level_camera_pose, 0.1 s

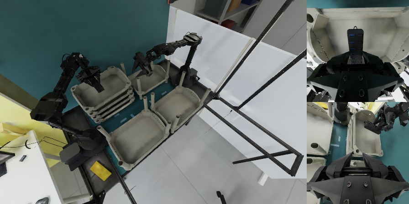R -121 523 581, -72 66 -21, -60 -46 65, 36. L -405 590 555, 5 100 0, 75 -4 66, 46. Camera 867, 0 83 56, 100 0 0
R470631395428566479440454565036 L399647389505600500575496566046

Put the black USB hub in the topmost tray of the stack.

R470631395428566479439455565036 L406651395503600503574496567000
